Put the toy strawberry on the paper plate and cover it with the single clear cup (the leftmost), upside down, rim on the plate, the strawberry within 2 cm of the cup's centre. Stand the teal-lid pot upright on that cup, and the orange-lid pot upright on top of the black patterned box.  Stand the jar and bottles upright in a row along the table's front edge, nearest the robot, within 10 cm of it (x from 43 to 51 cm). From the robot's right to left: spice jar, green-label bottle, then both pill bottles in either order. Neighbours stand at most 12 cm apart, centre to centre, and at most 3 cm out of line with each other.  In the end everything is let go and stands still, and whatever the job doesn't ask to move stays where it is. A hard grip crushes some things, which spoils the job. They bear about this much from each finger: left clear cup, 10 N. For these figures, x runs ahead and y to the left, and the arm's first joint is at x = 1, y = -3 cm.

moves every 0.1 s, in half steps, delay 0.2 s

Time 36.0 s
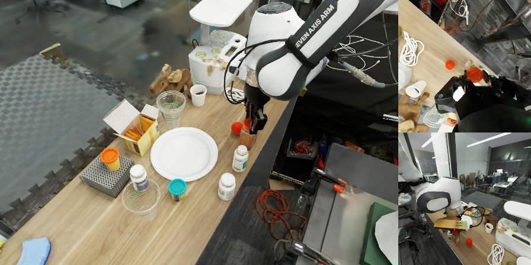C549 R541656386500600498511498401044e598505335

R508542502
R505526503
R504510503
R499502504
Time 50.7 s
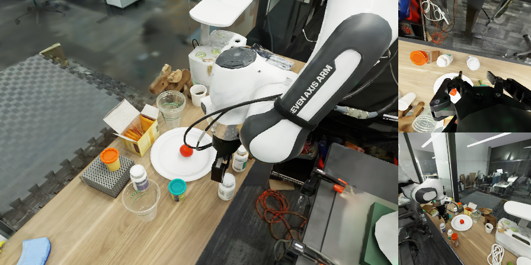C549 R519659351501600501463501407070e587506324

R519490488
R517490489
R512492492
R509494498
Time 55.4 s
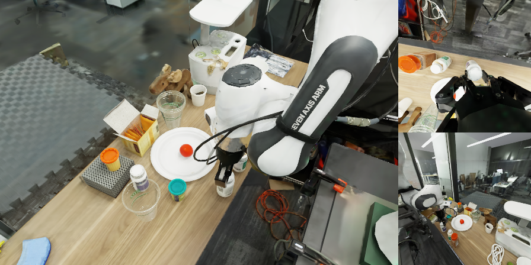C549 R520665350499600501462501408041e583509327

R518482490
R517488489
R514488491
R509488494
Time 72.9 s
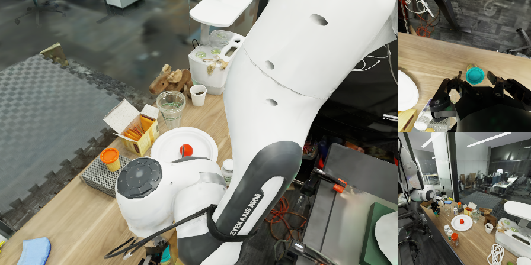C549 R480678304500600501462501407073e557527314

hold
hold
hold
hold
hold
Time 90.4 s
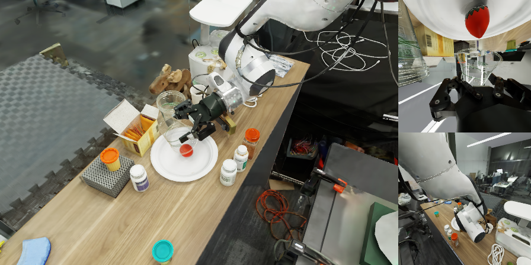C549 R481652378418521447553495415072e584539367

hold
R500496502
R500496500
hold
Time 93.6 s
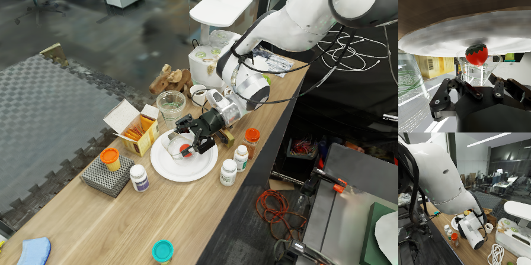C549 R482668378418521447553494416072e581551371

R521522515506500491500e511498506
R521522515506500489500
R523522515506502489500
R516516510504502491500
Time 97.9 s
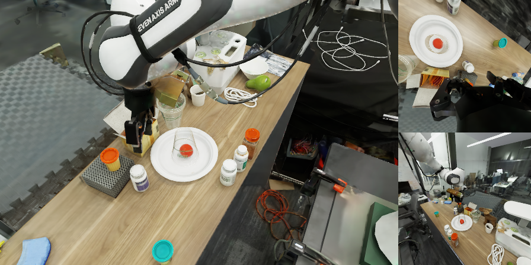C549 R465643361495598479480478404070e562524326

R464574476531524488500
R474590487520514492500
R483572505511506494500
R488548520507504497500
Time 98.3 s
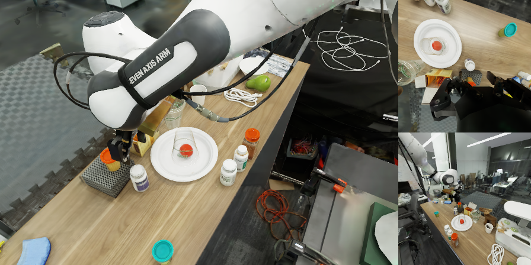C549 R460648356498600496464496407070e559526318

R487522522
R485508515
R484504509
R485506505
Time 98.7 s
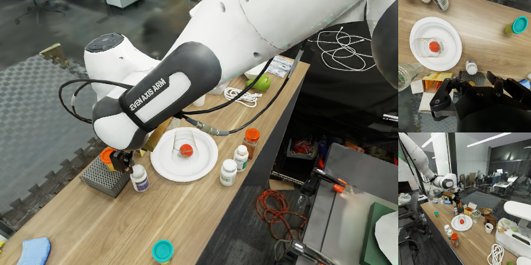C549 R460655356499600499462499407070e555529316

R487508503
R491510502
R498508500
R500504498
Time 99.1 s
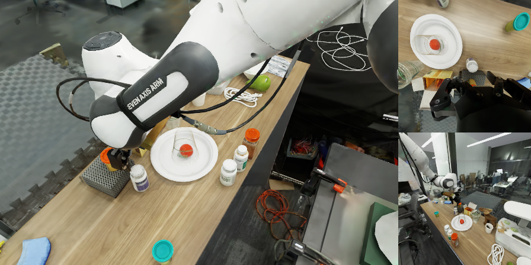C549 R459654357499600500462500407070e555530316

hold
R503496496
R502496498
R502496498
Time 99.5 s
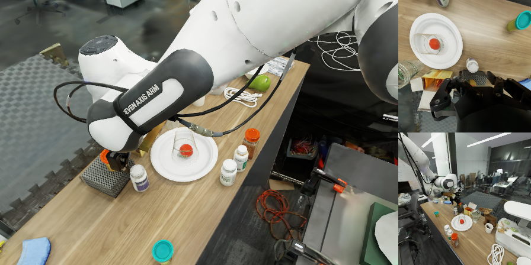C549 R458656357500600501462501407070e554532316

R502498498
R503498496
R503498496
R503498496
R503498496
R503498496
R502498498
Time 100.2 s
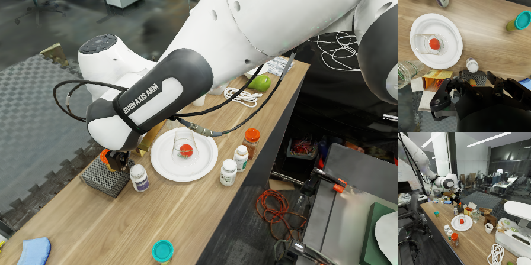C549 R458656357500600501462501408070e554532316

R502498498
R502498498
R502498498
R502498498
R503518496
R501538494
R501558494
R497574495
R490582500
R487584503
R485564505
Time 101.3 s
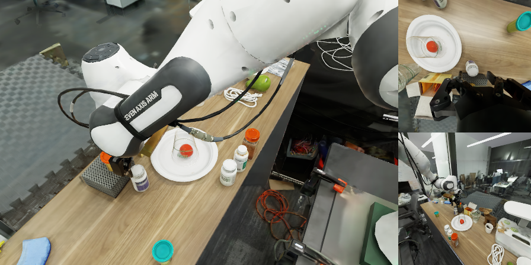C549 R460661356502600500461500408070e552534316

R482542507
R480522508
R478512508
R476510507501498504460
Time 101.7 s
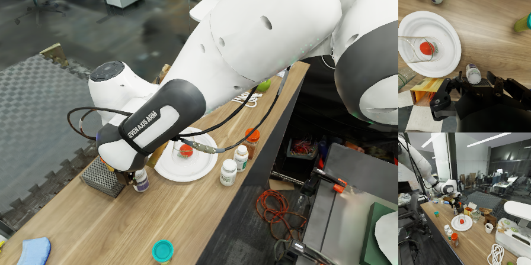C549 R461669356502600500461501408070e550538316

R478512508501498504460
R482512509501498504460
R487514505500498502460
R493510505500498502460
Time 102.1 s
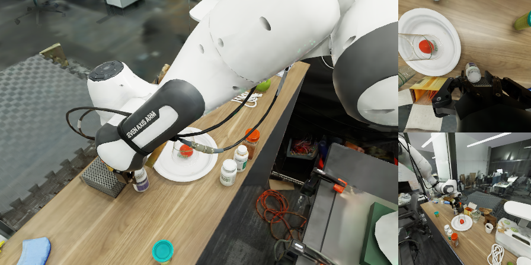C549 R459669356501600500461501408055e550538316

R496504501500498500460
R502486498500498500460
R507468497500500500460
R507434495500500500461
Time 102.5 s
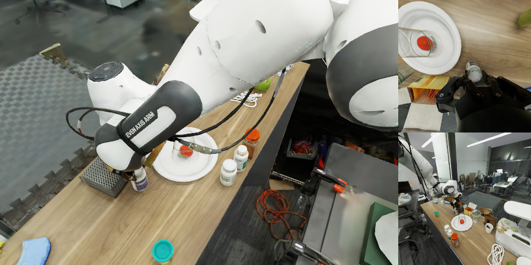C549 R458670357500600500462500408040e549539317

R509402496
R513392495
R524392495
R529422496502500492490
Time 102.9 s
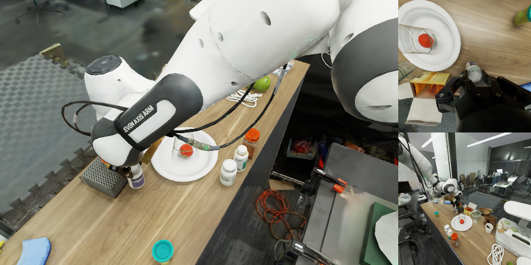C549 R455664357498600500462499407040e550537317

R536452495502500492490
R536476495504498491490
R536488495504500491490
R536490495504500491490
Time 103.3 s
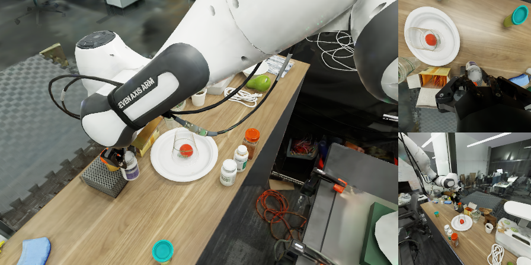C549 R454654357497600499462498408040e553533317

R535488497504500493490
R529486496503500495490
R522484494
R513486495
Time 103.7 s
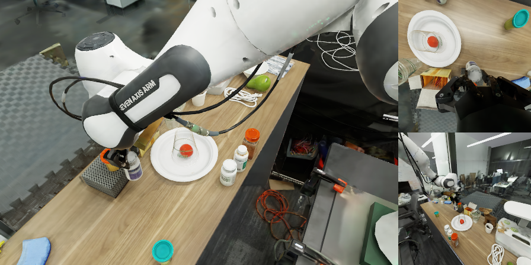C549 R456654357499600500463500407040e554532316

R507492497
hold
R500504502
R497506504
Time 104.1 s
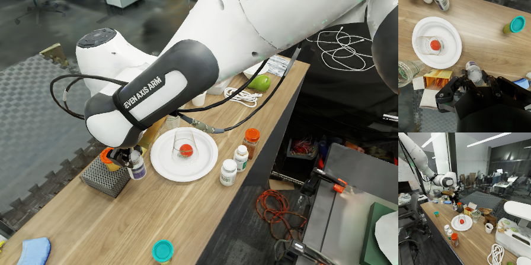C549 R459652356500600500463500407040e555529315

R495504503
R493504503
R493504503
R493504503
R493504503
R493504503
R493504503
R493504503
R493504503
R493502503
R493502503
R493500503
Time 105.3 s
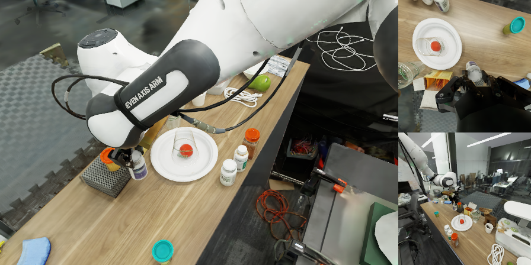C549 R460652356501600500462501407040e555529315

R494500501
R496500499
hold
hold
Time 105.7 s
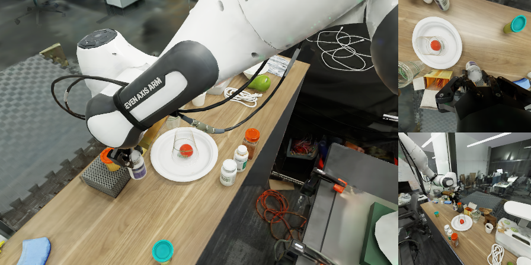C549 R459653356500600501462501407040e555530315

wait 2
R522502494500494500490
R543504490500490500490
R583506482500478500490
R622506474498468500490
R654500466498462500490
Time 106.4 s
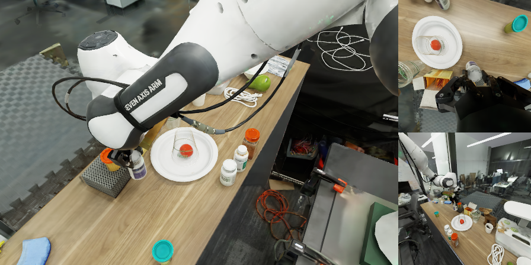C549 R460654357500600501464501407040e556529315

R672494458496458499490
R683490454496456499490
R685488452496454501490
R687490453498456502490
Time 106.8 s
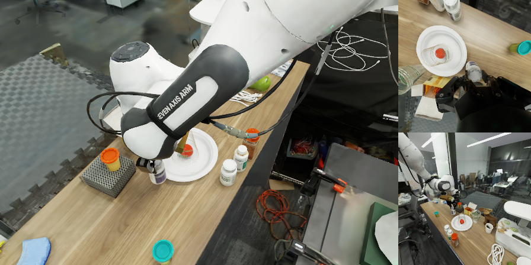C549 R475657355501600502479502402040e561522315

R687490453498456502490
R675504454498458502490
R660516457495460503490
R615530466497472504490
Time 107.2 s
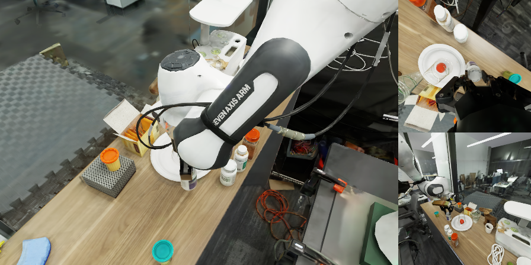C549 R497659351501600502499502400040e571513315

R576540477498482502490
R544542485498490502490
R525544489498494502490e484514519
R518532493
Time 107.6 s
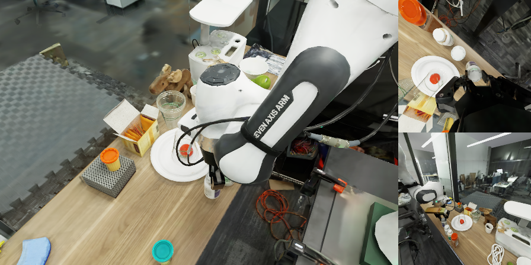C549 R512664347501600501511501401040e576510316

R519522498
R516510499
R515502499
R513502498500494502523
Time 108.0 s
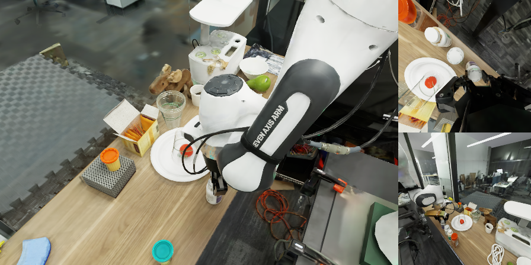C549 R513669346501600501512501401040e574512318

R513506498500494502523
R515506499500496500523
R516506499500498500516
R517504497500498500508
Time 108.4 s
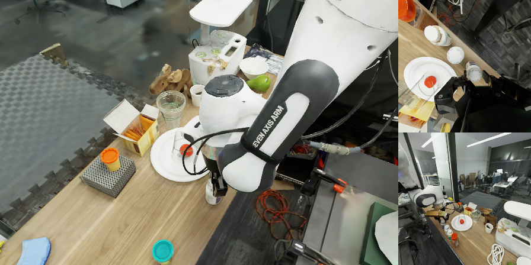C549 R513669346500600501512501401050e573512318

R515504499
R515502497
R517502497
R515502497
R513500498
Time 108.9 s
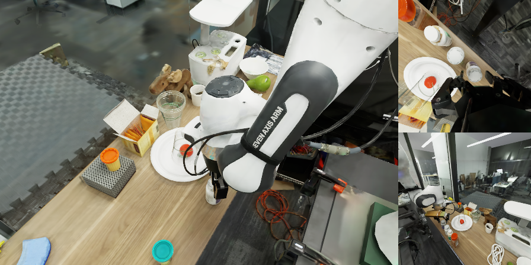C549 R513670346500600501513501401062e573512318

R506498499
R502496500
R500496500
R498494498
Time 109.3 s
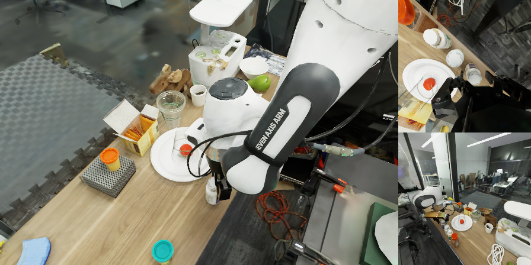C549 R515671346500600501514501401062e573512318

R498494498
R498494498
R500496498
hold
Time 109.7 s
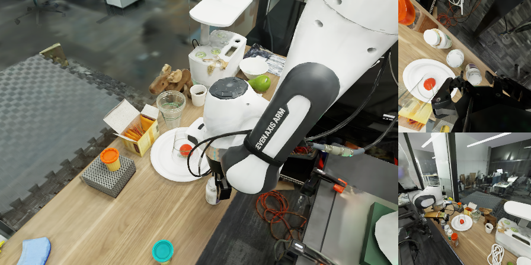C549 R515671346500600501513501401062e573512318

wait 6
R498478500
R498458498
R482430478498504498521
R470410459500508498521
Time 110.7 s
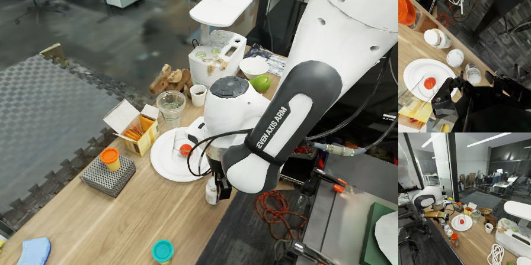C549 R514669346499600501513501401062e575511318

R445428429500518498519
R425454409502524498510
R413486398503528496500
R405508397503530495500
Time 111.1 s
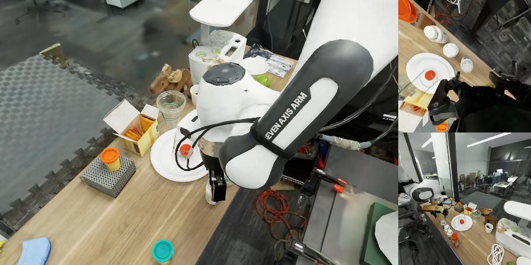C549 R509659339498600499510499400082e580507314

R400522402504532493500
R395530405504532493500
R392538408505530495500
R390542408505530495500
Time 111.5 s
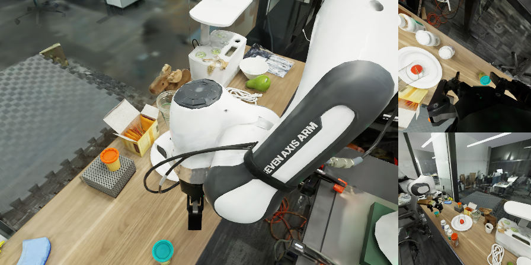C549 R497656321498600498497498400083e578508307

R409552428505526495500
R427560448503522495500e426564475
R451554478503516495500e441550488
R468542497503512495500
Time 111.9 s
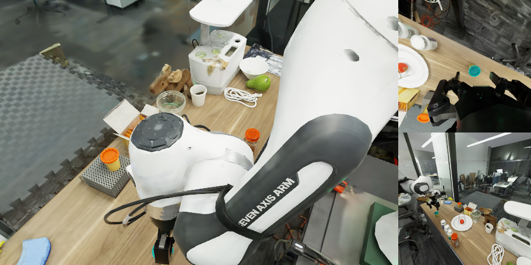C549 R485659306498600499485499401083e571513301

R478528508503508495500
R482518509503506496500
R484514507503506496500
R487514505503504496500
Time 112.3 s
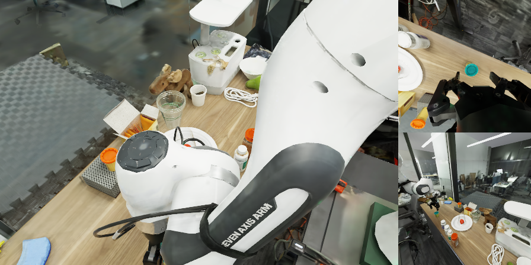C549 R482663304499600499481499402083e566517300

R489516504
R491514502
R495510503
R498504502
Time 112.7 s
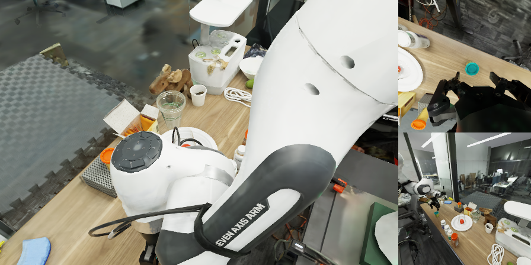C549 R480664304500600500479500402083e565518300

hold
R502496500
R502494498
R502496498
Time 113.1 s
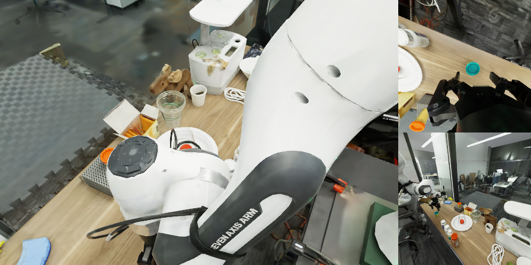C549 R480665305500600501479501402083e563519300

R502496498
R502496498
R504496501
R504496501
R504496501
R504496501
R504496501
R504496501
R504498501
R504498501
R504500501
R504500501
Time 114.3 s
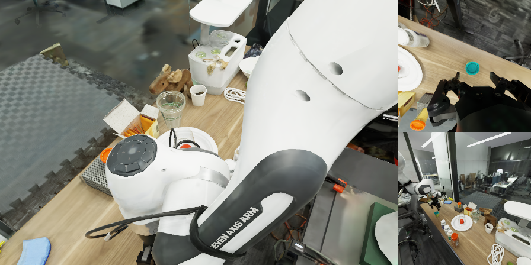C549 R479665305500600500479500402083e564519300

R504518499
R502534498
R500552500
R494568499
R490578500
R486580499
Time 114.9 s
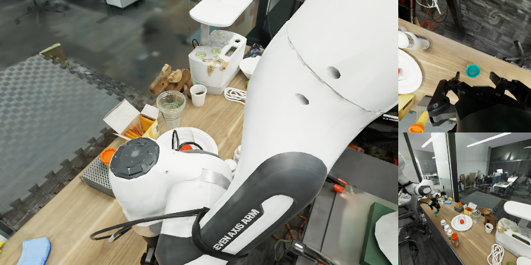C549 R482667305502600500479501402083e563520300

R482562500
R476542499
R472526498
R470516498
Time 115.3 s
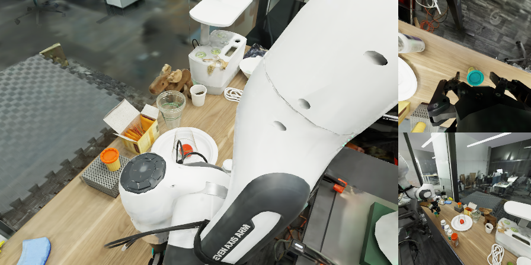C549 R484675305503600501479501402083e559524300

R472514498499500506460
R474516499499500504460
R480516498499500504460
R486514499500500502460
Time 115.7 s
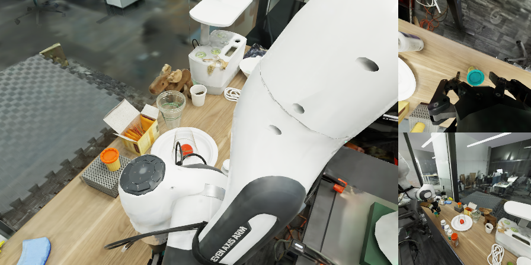C549 R482676305502600501479501402076e558525300

R492510498500500502460
R496504499500500500460
R500482500500500500460
R506464499500500500460
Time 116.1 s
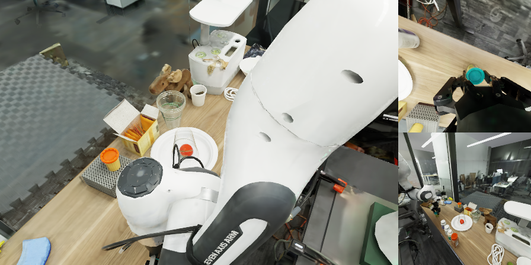C549 R480678305500600501479501402051e557527300

R508428500500500500460
R510394500
R516360501
R524338503
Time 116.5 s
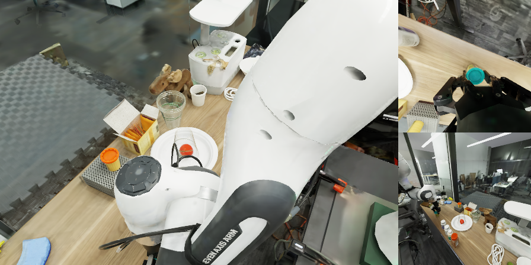C549 R478675304499600500479500402051e558525300

R532334504
R540340504
R544366505503500495490
R546392505503500495490
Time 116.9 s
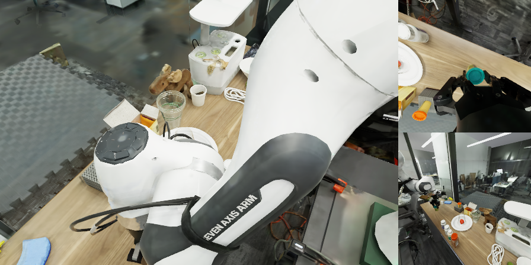C549 R475656304498600499479498402051e566517301

R544430507505502495490
R542460506505502495490
R540480506505502495490
R538488506505504495490
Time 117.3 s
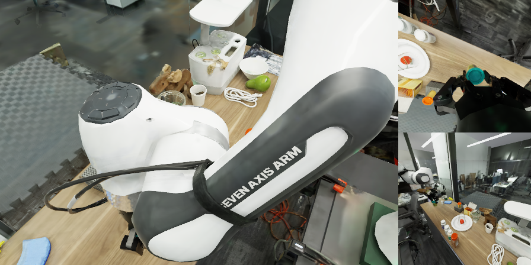C549 R476642304498600498480497402051e575510302

R535488507505504495490
R533486507505504495490
R529484506505502497490
R522484502
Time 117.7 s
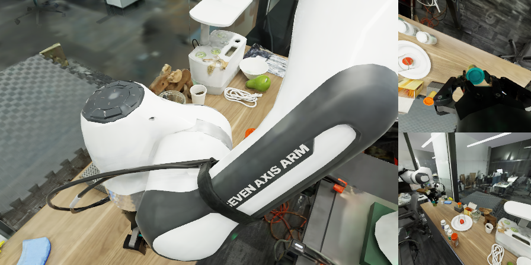C549 R478642304499600499480498402051e576509302

R512488500
R506496501
hold
R498506502
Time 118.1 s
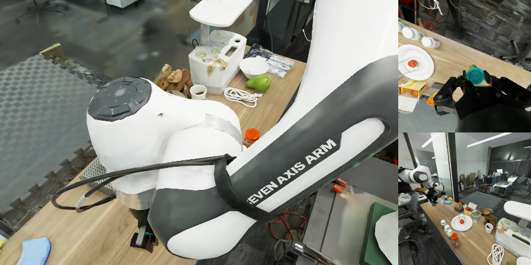C549 R481640304500600500479500402051e579508301

R494506501
R494504501
R494504501
R494504501
R494504501
R494504501
R494504501
R492504500
R492502500
R492500500
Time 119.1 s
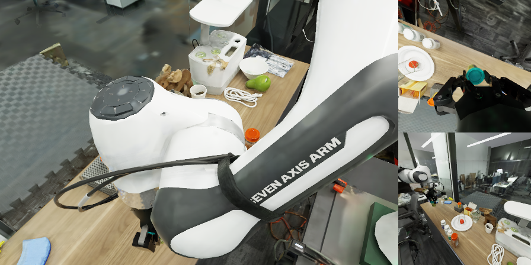C549 R482640305500600500479500402051e579507302

R492500500
R494500499
hold
hold
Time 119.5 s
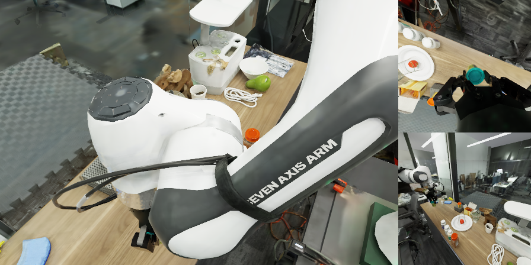C549 R481640305500600500479501402051e579508302

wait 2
R503498523
R506498548
R512496592
R518496630
R524494654
